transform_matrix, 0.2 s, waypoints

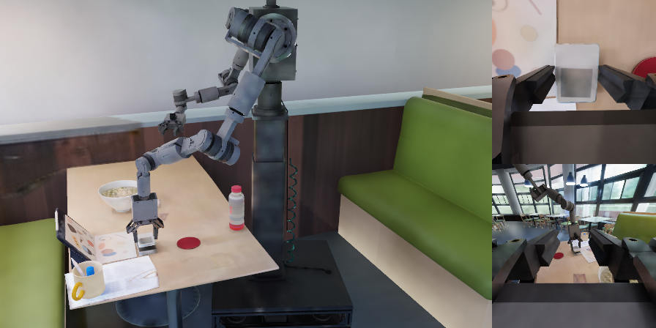R 491 -131 341, 9 99 -10, 100 -9 1, 44. L 546 316 49, 9 -26 -96, -95 -30 0, 63. Base. Camera 226 1920 934, -4 -94 -34, -100 4 0
right matrix: 0.004 0.996 0.088 0.491 0.099 -0.088 0.991 -0.131 0.995 0.005 -0.099 0.341; gripper: 0.044
left matrix: 0.289 -0.953 0.087 0.546 -0.917 -0.302 -0.261 0.316 0.275 -0.004 -0.962 0.049; gripper: 0.063
base: 0.000 0.000 0.000

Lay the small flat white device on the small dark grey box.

right matrix: 0.004 0.996 0.088 0.492 0.099 -0.088 0.991 -0.131 0.995 0.005 -0.099 0.341; gripper: 0.045
left matrix: 0.292 -0.952 0.090 0.549 -0.916 -0.305 -0.259 0.318 0.274 -0.007 -0.962 0.049; gripper: 0.052
base: 0.000 0.000 -0.001
